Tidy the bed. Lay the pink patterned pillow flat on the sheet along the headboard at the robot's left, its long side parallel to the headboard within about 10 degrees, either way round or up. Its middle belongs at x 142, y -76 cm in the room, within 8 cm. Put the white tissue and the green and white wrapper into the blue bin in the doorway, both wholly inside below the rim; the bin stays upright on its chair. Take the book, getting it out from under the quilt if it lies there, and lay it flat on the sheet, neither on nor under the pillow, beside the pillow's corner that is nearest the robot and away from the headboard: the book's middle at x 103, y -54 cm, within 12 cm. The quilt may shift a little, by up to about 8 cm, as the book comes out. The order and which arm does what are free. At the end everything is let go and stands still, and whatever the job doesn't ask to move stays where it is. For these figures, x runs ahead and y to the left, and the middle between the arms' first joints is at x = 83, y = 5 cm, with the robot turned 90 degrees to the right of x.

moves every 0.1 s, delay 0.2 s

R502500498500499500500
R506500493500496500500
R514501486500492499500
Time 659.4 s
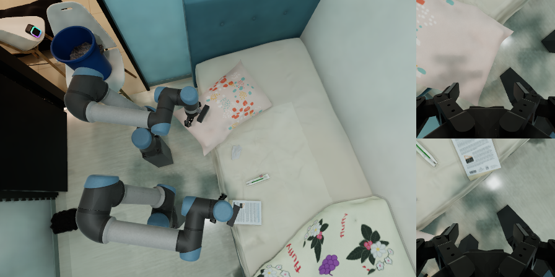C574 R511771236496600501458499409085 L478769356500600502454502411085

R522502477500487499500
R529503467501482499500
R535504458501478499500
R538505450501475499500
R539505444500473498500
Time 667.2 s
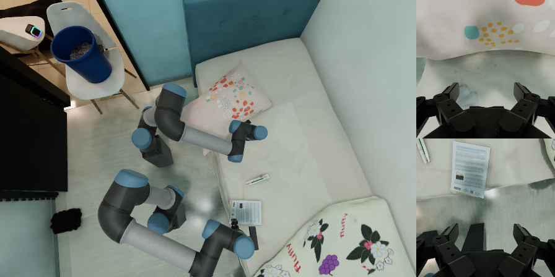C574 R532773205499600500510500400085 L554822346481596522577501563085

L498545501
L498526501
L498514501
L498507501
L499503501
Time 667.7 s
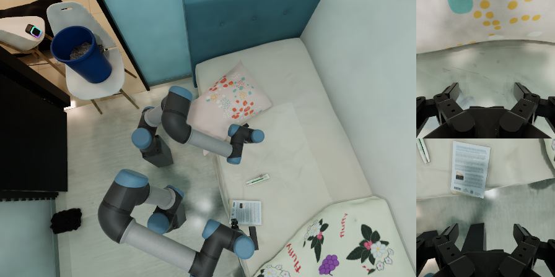C574 R532773205499600500510500400085 L554837346481596522577501563085

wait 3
L500498500
hold
hold
L500498500
L501498500
L501498500
L501498500
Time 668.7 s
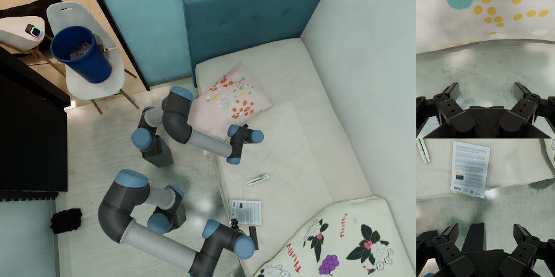C574 R532773205499600500510500400085 L554839346481596522578501563085

L501498500
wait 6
L497500505
L493500510
L491501512
L487501516
L486501517
L484501519
L484501520
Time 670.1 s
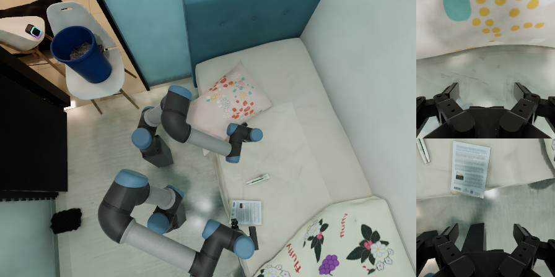C574 R532773205499600500510500400085 L552838349481596522577501563085

L487501516
L486501516
L486502516500501500500
L484502517
L483502518
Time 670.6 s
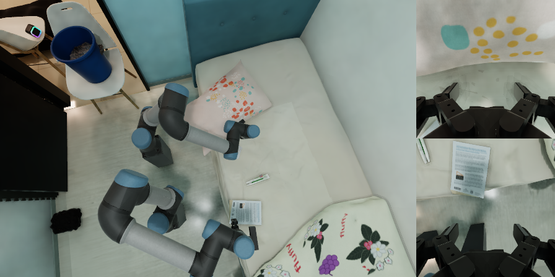C574 R532773205499600500510500400085 L549838354481596522577501563085

L486502515
L485502514501503500500
L483502514501504500500
L481502514501505500500
L479502515500506501500
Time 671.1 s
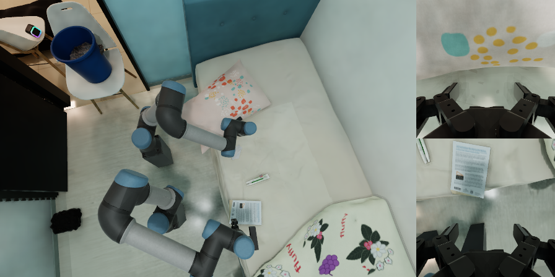C574 R532773205499600500510500400085 L544838359482596522578500562085

L478502515500507501500
L477502516500507501500
L477502516500507501500
L477502516500507501500
L477502516500507501500
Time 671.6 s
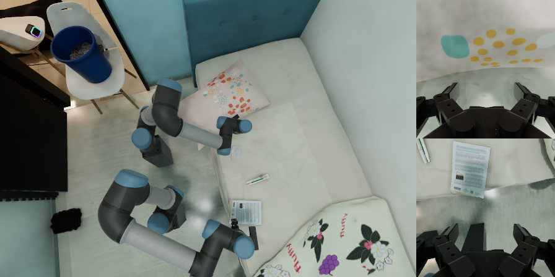C574 R532773205499600500510500400085 L540838362484596523582500558085

L478502517500507501500
L478502518501507501500
L478502518501507501500
L479502519501507501500
L480502519500507501500
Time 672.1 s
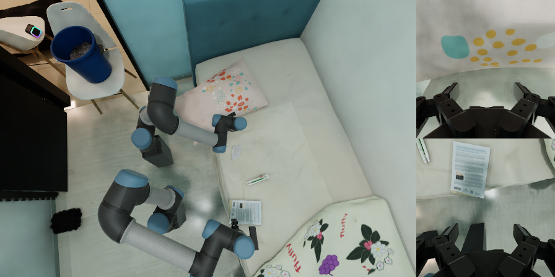C574 R532773205499600500510500400085 L534838367485596524586500552085

L481502520500506501500
L481502520500506501500
L482503521500505501500
L483503521500505501500
L484503521500505501500
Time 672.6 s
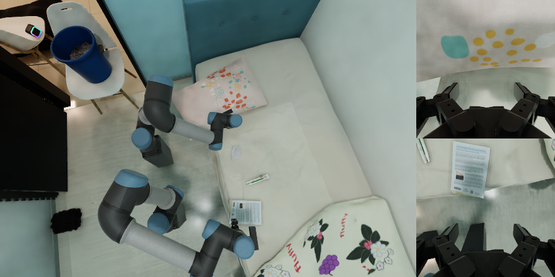C574 R532773205499600500510500400085 L529838373487596525589500546085

L485502520500504501500
L487502518500504500500
L488502517500503500500
L489502515
L490502514501503501500
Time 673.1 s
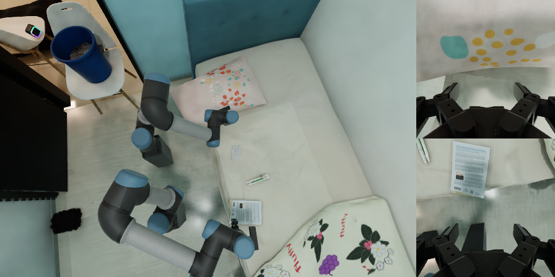C574 R532773205499600500510500400085 L525838379488596526591500542085

L491502514
L492502513
L492502512
L493502511500502501500
L493502510
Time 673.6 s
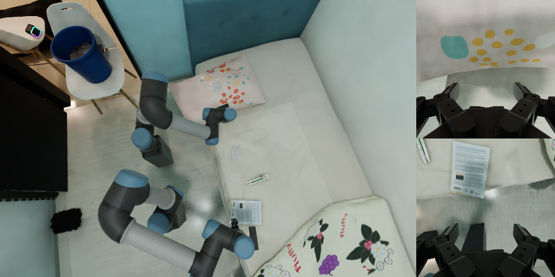C574 R532773205499600500510500400085 L523838383489596527592500540085

L493502508
L494503508
L494503507
L494503506
L495502506500501501500
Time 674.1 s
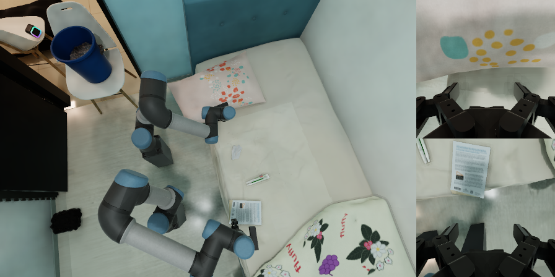C574 R532773205499600500510500400085 L522838385489596526592500539085

L495502505
L495502505
L495502505
L495502505
L495502505500501501500
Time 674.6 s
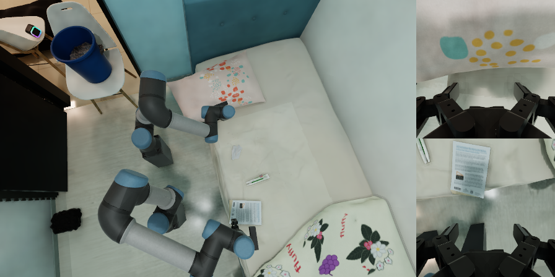C574 R532773205499600500510500400085 L521838387489596526592500538085

L495502505
L495502504
L495502504
L495503504500501501500
L495503505
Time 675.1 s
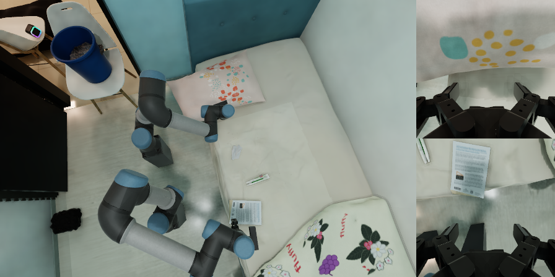C574 R532773205499600500510500400085 L521838388489596526593500538085

L496503504
L496502503
L496502502
L497502501
L497502501
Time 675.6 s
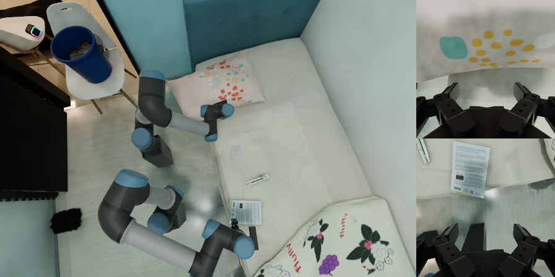C574 R532773205499600500510500400085 L520838389490596526593500537085

L497503501
L497503501
L497502501
L498502500
L499502500
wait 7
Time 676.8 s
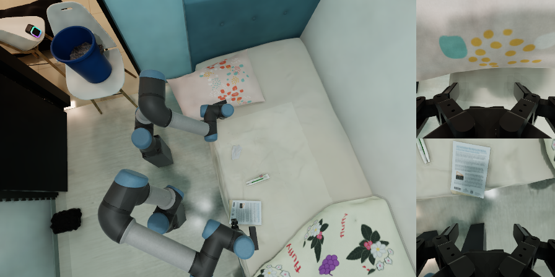C574 R532773205499600500510500400085 L519839389489596526593501537085

hold
L505488486
L510477473
L514455465500501499500
L517436460
L515419464500506499500
L511432474500505499500
L509425479500510499500
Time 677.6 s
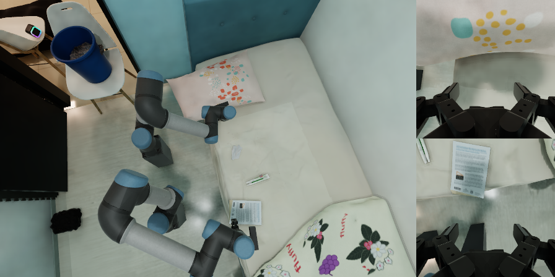C574 R532773205499600500510500400085 L522831382488596527593501536085

L507425486500517499500
L506421489500523499500
L504426493500527499500
L503433495500528499500
L502451497500521499500
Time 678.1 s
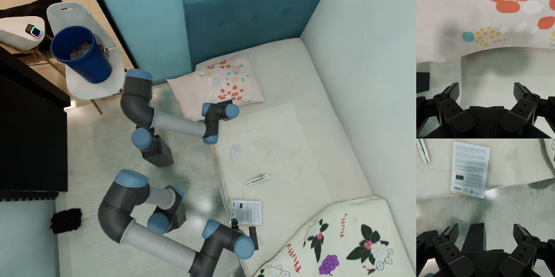C574 R532773205499600500510500400085 L524807376492596528598501522085

L502466498500515499500
L502479498500508499500
L501487499500504499500
L501492499
L501494499
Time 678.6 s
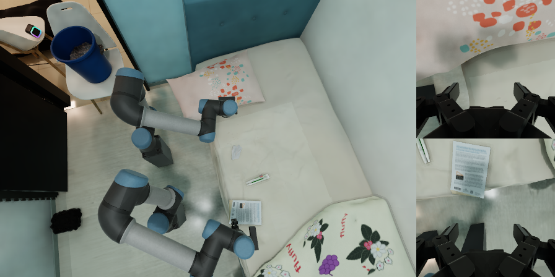C574 R532773205499600500510500400085 L524797376497596529600501505085

L501495499
L501497499
L501498499
hold
hold
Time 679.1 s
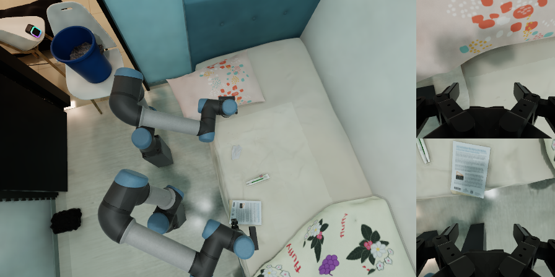C574 R532773205499600500510500400085 L525795376498596529600501503085

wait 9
L498501502
L494499506500502500500
L486497512499504501500
L477494519498506501500
L466491527497508501500
L456488533496511502500
L446487538495513502500
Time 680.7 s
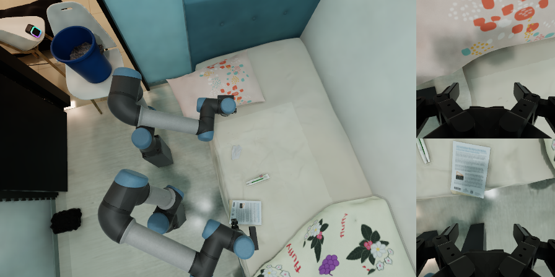C574 R532773205499600500510500400085 L522794378499596528600501501085

L436486541494515502500
L427486543494517501500
L419486543494519501500
L413488541494520500500
L408490538495522499500
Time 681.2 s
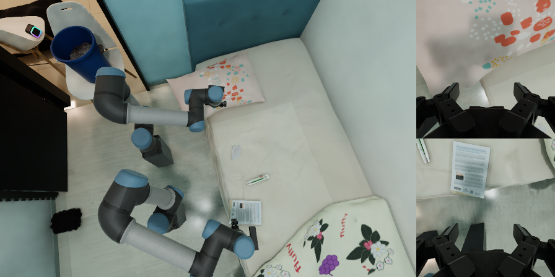C574 R532773205499600500510500400085 L504790391500597523599503485085

L404492533495523499500
L401495528496524498500
L400498522497525497500
L401502516499525497500
L404505510500525496500
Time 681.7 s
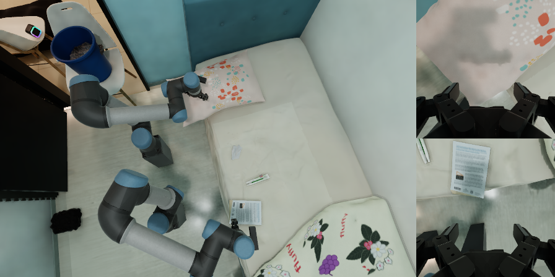C574 R532773205499600500510500400085 L476788401505598517593502463085

L408508505501525496500
L412510500502524495500
L418512496503524495500
L424514492504522496500
L432515489505521496500
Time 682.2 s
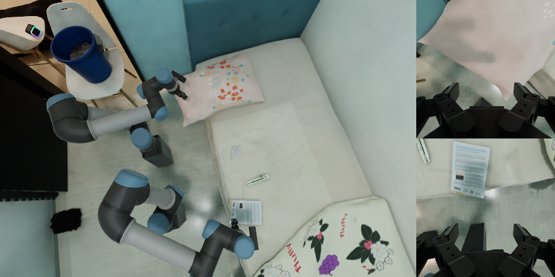C574 R532773205499600500510500400085 L450789404512598515582499442085

L440516488505519496500
L448515487505518497500
L456514488505516497500
L463513489505513498500
L471511491504511498500
